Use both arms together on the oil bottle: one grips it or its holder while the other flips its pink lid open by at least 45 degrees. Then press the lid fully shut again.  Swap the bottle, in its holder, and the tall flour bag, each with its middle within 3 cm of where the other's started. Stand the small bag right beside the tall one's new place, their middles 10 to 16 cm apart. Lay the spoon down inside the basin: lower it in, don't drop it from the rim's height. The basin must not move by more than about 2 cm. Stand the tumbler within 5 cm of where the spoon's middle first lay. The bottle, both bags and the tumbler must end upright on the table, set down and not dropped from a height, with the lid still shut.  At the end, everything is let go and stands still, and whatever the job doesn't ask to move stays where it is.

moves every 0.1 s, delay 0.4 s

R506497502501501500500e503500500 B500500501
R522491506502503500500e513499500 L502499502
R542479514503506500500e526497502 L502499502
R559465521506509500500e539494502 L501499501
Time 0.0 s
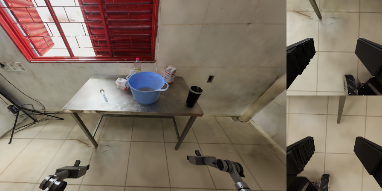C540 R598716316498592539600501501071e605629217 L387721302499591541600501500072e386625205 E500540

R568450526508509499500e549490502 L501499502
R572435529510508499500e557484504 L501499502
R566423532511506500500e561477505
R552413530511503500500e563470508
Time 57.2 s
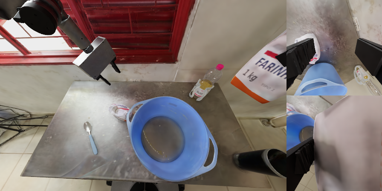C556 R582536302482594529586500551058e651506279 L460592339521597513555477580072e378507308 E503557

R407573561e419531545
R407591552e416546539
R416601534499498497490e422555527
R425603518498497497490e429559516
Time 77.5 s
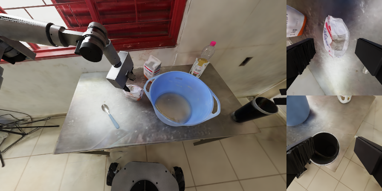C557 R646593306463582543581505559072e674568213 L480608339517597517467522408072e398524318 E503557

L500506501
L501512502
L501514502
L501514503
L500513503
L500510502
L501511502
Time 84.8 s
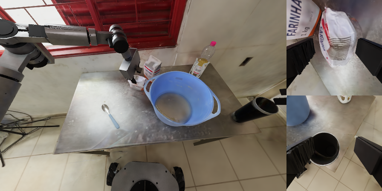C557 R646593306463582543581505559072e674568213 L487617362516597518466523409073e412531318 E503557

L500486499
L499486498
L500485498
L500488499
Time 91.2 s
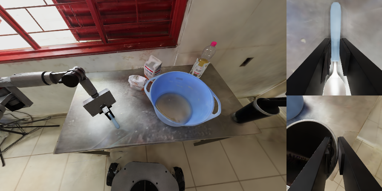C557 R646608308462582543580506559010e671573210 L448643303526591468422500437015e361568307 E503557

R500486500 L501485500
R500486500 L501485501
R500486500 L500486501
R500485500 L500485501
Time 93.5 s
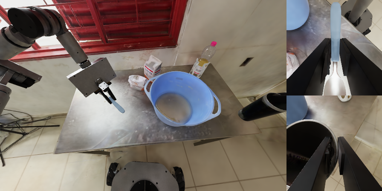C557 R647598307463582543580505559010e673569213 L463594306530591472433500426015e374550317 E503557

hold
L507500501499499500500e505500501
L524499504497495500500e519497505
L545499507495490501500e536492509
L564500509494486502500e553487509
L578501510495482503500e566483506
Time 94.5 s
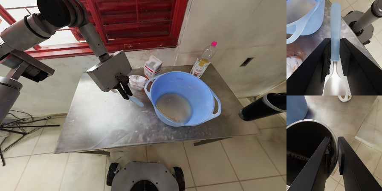C557 R647598307463582543580505559010e673569213 L486591309534590471448492415015e394544320 E503557

L572499508507480500500e563481470
L559496506508484499500e551485470
L543496503507489499500e538490474
L525496501504493499500e521494484
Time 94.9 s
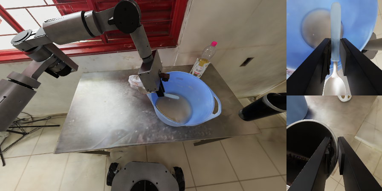C557 R647598307463582543580505559010e673569213 L523593313537591483481489402015e426535315 E503557

L508498499e507497494
hold
hold
hold
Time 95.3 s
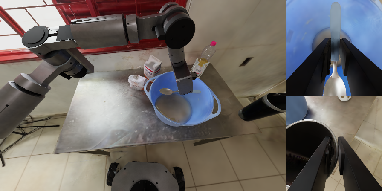C557 R647598307463582543580505559010e673569213 L545592315540592499502498400015e445530304 E503557

hold
L501512503e500506501
L503542508501496500500e501520503
L502574508501492500500e502534505
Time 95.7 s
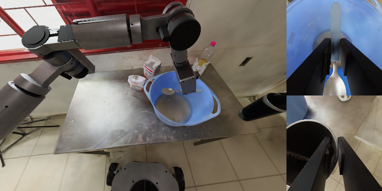C557 R647598307463582543580505559010e673569213 L547592315540591502505500400015e447529303 E503557

L499588501500494500500e501541504
L495585492499496501500e501540502
L494556491e501526500
L496524495e500510499
L498504499
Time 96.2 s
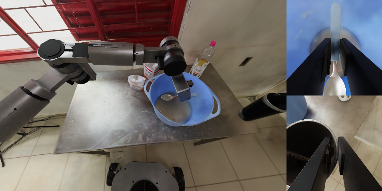C557 R647598307463582543580505559010e673569213 L549613318542591506512501401015e447538304 E503557

hold
hold
hold
hold
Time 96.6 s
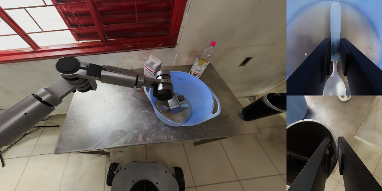C557 R647598307463582543580505559010e673569213 L547633315540591506515500401015e448548304 E503557

L500506500
L500512500
L500513499
L500513499
L500509500
L500507500
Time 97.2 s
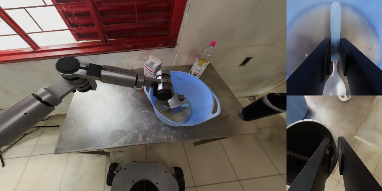C557 R647598307463582543580505559010e673569213 L547634316541591506515500401015e448549304 E503557

L500506500
L499504500
L500502500
L500501500499500500518
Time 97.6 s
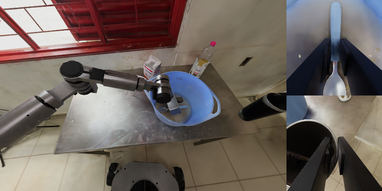C557 R647598307463582543580505559010e673569213 L547638316540591506515500401015e448551304 E503557

L500500500499500500518
L500500500500500500505
hold
hold
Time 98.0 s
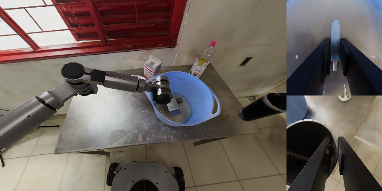C557 R647598307463582543580505559010e673569213 L547640316540591506515500401021e448552303 E503557

hold
L500493500
L500488500
L501485500
L500485500
L500485500
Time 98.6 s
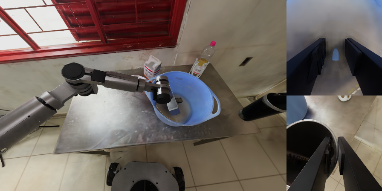C557 R647598307463582543580505559010e673569213 L547640316540591506515500401032e448552303 E503557

L500485501
L501489501
L501495500
hold
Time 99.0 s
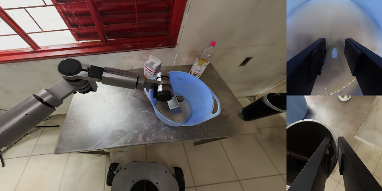C557 R647598307463582543580505559010e673569213 L547635316540591506515500401032e448549304 E503557

hold
hold
hold
L495490506500499501500e496495503
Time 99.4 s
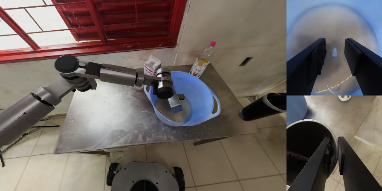C557 R647598307463582543580505559010e673569213 L547631316540591506515500401032e446546305 E503557

L482465519499496501500e483484511
L468435531499494500500e466471520
L457414535500494499500e456464521
L453407532501495498500e452463518
L456417524502496498500e457469512
L470447513501497499500e473481506
L490477506e489492502
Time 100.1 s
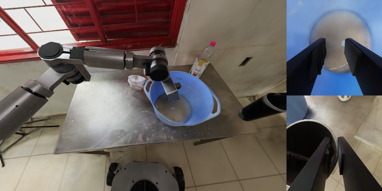C557 R647598307463582543580505559010e673569213 L536612324538592507521499402032e438539310 E503557

L498495501
hold
hold
hold
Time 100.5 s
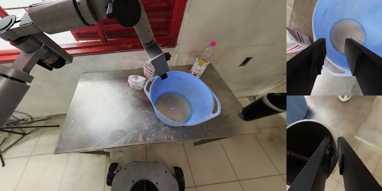C557 R647598307463582543580505559010e673569213 L521583334540591511526500404032e423528315 E503557

L491496511501499499500e491503503
L463486538501495498500e471510509
L426477567500490498500e449517513
L397477579500487499500e435521511
L379482574500485500500e431523505
L389489555500486500500e441520499
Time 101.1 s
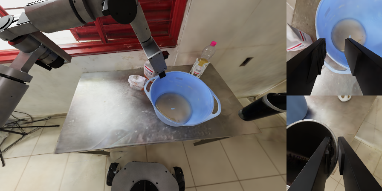C557 R647598307463582543580505559010e673569213 L517582337540591512528500404032e418529316 E503557

L424495531499490500500e460514497
L468499511499496500500e484505498
L495499502
hold
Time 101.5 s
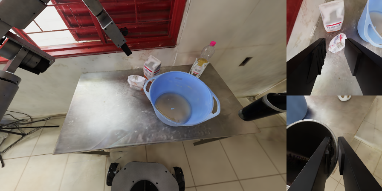C557 R647598307463582543580505559010e673569213 L473574369537591520545501411032e395537320 E503557

hold
hold
hold
R500497501e500500500
